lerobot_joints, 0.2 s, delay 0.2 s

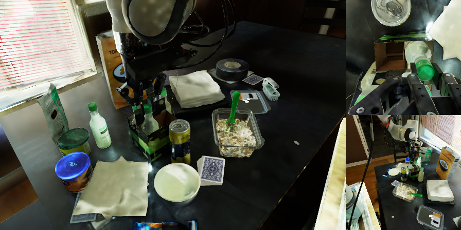R joints 3 22 11 -118 -8 137 39, 572 139 178, -1 -2 -100, 32 95 -2, 25. Camera 206 496 533, 49 -63 -60, -81 -58 -5
{"j1.pos": 2.7, "j2.pos": 21.5, "j3.pos": 11.3, "j4.pos": -118.0, "j5.pos": -8.1, "j6.pos": 137.4, "j7.pos": 38.9, "grip.pos": 29}

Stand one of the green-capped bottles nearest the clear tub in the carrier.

{"j1.pos": 2.2, "j2.pos": 22.8, "j3.pos": 11.4, "j4.pos": -119.3, "j5.pos": -7.8, "j6.pos": 141.1, "j7.pos": 37.9, "grip.pos": 0}
